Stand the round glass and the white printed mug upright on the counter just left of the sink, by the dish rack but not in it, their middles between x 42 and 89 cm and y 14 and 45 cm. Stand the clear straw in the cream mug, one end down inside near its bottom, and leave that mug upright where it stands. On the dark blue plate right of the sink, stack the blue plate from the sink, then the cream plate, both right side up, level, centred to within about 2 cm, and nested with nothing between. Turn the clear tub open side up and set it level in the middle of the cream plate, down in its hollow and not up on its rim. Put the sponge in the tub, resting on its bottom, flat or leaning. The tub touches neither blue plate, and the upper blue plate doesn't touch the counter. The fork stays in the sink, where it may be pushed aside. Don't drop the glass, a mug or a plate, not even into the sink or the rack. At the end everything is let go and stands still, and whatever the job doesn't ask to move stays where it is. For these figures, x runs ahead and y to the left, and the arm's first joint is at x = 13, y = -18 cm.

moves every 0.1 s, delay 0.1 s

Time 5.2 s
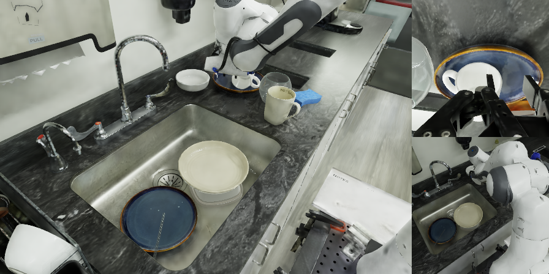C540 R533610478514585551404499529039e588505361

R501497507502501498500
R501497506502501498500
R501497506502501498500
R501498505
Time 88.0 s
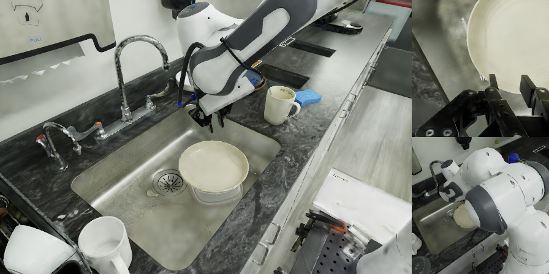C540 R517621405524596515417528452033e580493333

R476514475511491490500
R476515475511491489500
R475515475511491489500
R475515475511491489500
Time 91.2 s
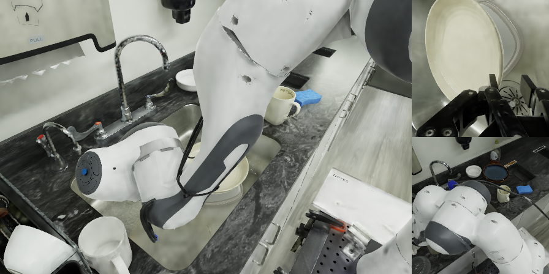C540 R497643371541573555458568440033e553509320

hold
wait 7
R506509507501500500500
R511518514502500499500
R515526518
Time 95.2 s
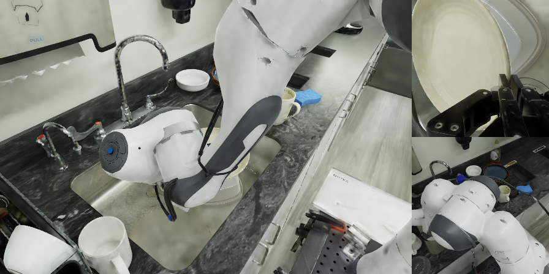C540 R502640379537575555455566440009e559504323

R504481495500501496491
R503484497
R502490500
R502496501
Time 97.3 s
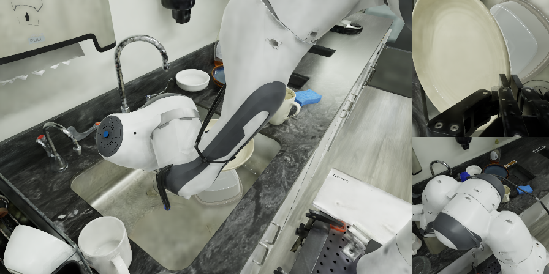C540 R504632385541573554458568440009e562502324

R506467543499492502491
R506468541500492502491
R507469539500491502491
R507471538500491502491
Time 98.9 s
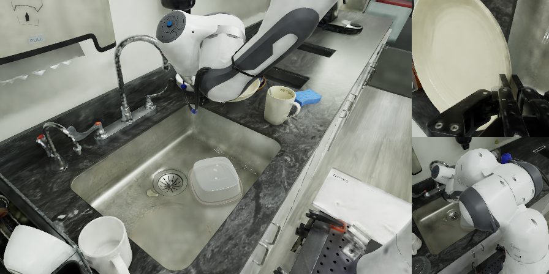C540 R517606436529577556466563430009e577495335

R506489548501491502491
R506494548501491502491
R506499549501491501491
R506502549501491501491
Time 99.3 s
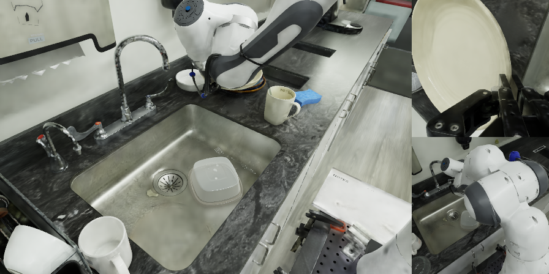C540 R522603449526578557469563429009e579496339

R506504549501491501491
R507506549501491502491
R509507548501491502491
R510509544501492502491
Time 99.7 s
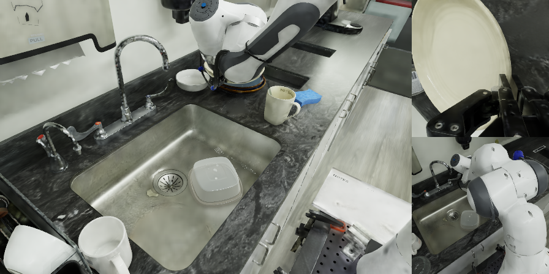C540 R528605462523578558473562427009e579498345

R508509538501492502491
R505508532501493502491
R498504522501494503491
R497503518501494503491
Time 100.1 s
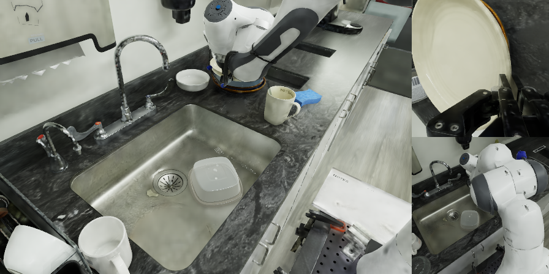C540 R534609471522578558475562426009e579501350

R496502515501494503491
R497502514501494503491
R497502514501495503491
R497502514501495502491
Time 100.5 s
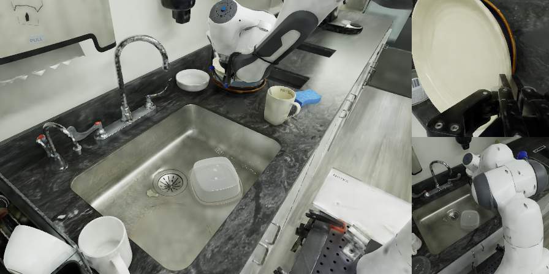C540 R535610473521579558476562425009e580502352

R497502513501495502491
R496502513501495503491
R496502513501495503491
R495500511501495503491
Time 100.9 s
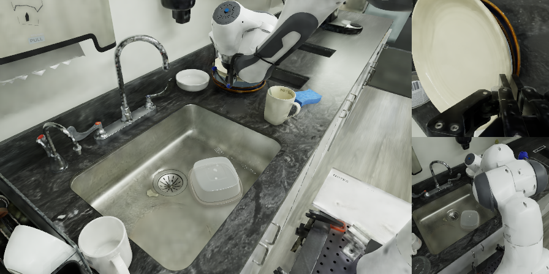C540 R537611475520579558477562425009e580503353

R493499509501496503491
R491498507501496503491
R490497505501496503491
R490497505501496503491
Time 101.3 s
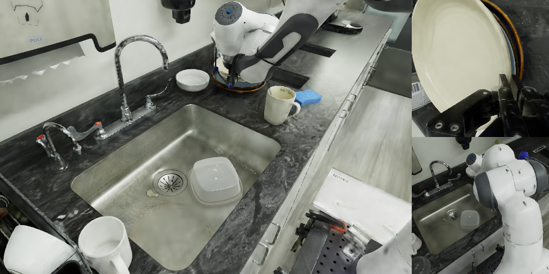C540 R538612476520579558477562425009e580504354

R490497505501496503491
R493498504501497502491
R496499503
R498500502
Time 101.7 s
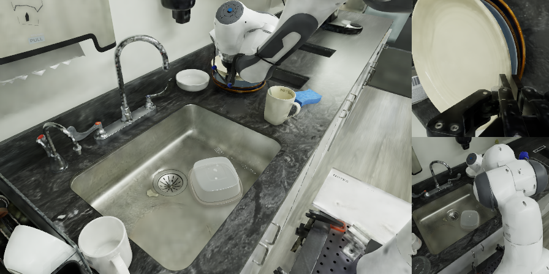C540 R536611477517579559478562424009e580504354

hold
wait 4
R501507500
R501514501501500501491
R501514501
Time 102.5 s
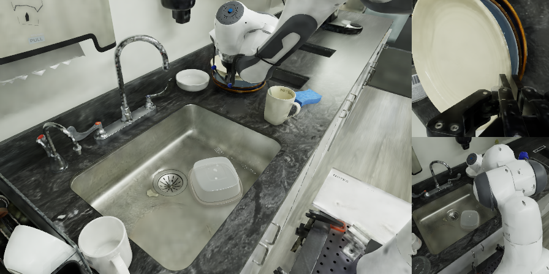C540 R535612478516579560479562424009e579505355

R501516500
R500515500
R499512500
R499509500
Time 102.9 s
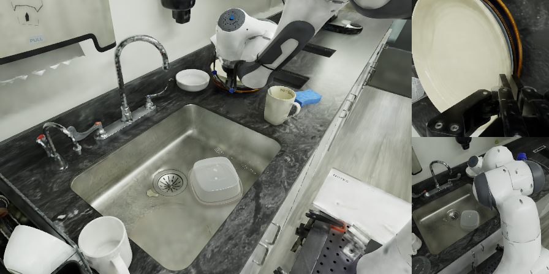C540 R536617478515579559478561424009e578506356

R499507500
R499505501
R499506500
R498505499
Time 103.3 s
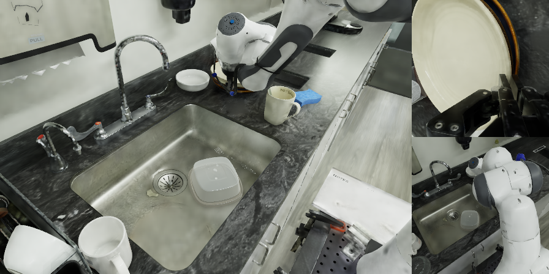C540 R536619478515579559478561424009e578507357

R498504499
R498502499502500499514
R498501500
R499500500502500499509
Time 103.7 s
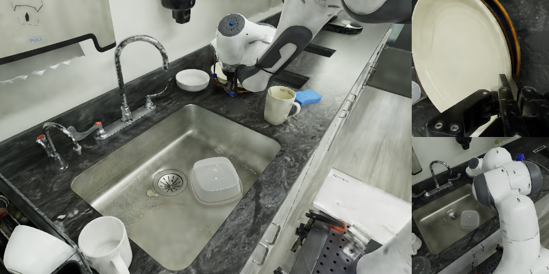C540 R536619479515579560478561424017e577508357

R501502499
R502506496
R503506496
R503506496
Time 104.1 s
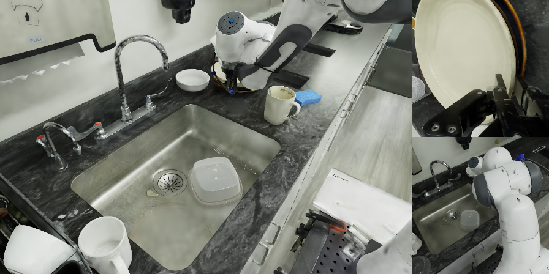C540 R535618480514578560478562425018e577508357

R503506496
R503506496
R503506496
R503506496
R502506496
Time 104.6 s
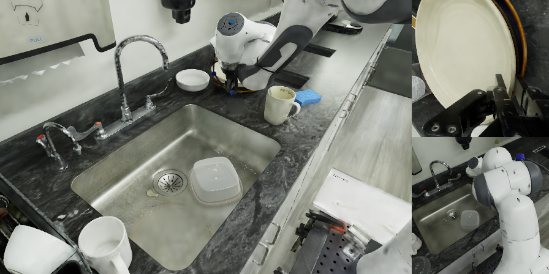C540 R536618480515578561479563425018e577508357

R501504496
R501502496
R501500497
R501500497
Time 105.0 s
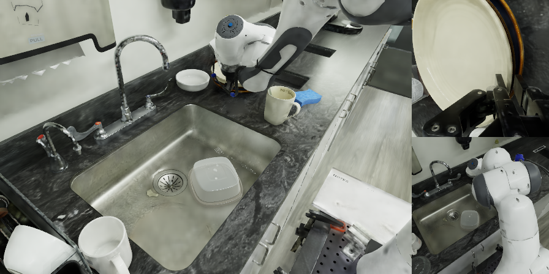C540 R535619480515578561479563425018e577508358

R502499498
R502499498
R502499498
R501499498
R501498498
R501498499
R500498499
R500498499
R500498499
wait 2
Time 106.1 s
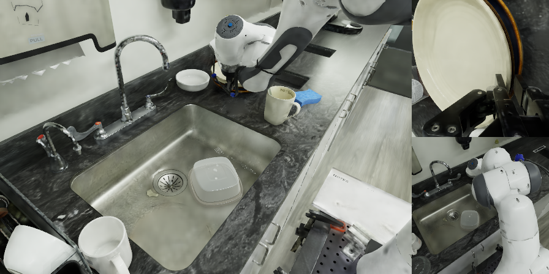C540 R536619479516578561478563425018e577508357

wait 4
R498491493
R496482487
R496472483
R496465482
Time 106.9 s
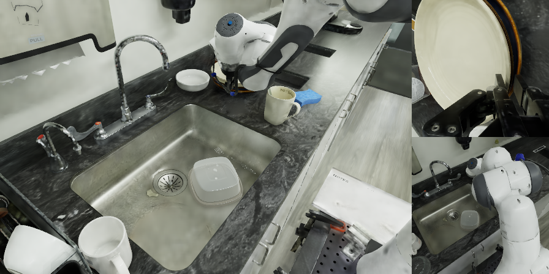C540 R535616477516578561478563425018e578506355

R500474478498507502500
R503485475496514503500
R505500470495521505509
R503509468495524507509
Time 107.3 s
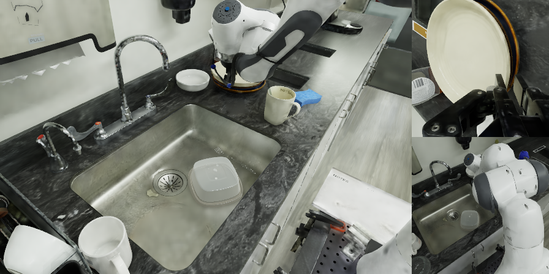C540 R536608471522579558470562427021e580501350

R502514468495525508506
R502515469496526509500
R503514470496526509507
R503513471496527509507
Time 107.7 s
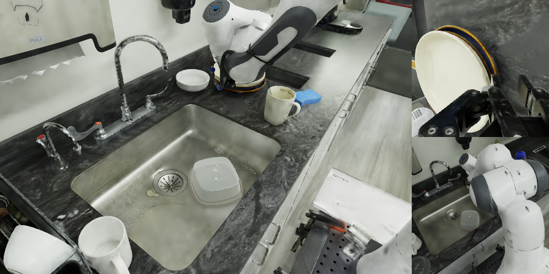C540 R537612462530582549448557436029e579500348

R503512470496527509500
R502511470496527509500
R502511470496527510506
R502512470496527510506
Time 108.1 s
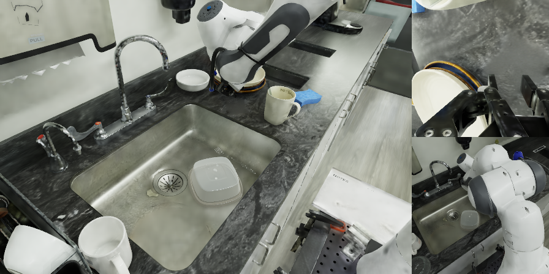C540 R539616453536586537429550451036e578500347

R502512470497527510500
R502512470497527509500
R501511469497527509507
R500511469496527509507
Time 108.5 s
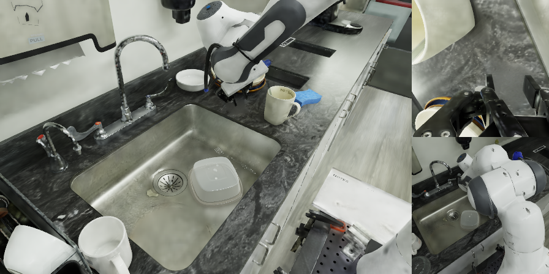C540 R541619444537589525415544472042e578499346

R500511470497527510500
R500512471497527510500
R500512471497527510506
R500513472497527510506
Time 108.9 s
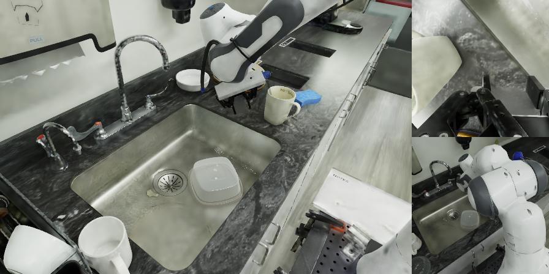C540 R542623435535593513407536495049e579498345

R500513472498527510500
R500513473498527510500
R500514475499528510507
R500515477500528510507
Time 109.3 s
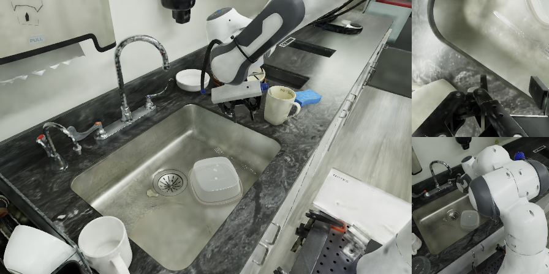C540 R543627426531595502407530519055e580497344

R499516479501528511500
R499517481501528512500
R499518483502528512506
R500518485503528511506
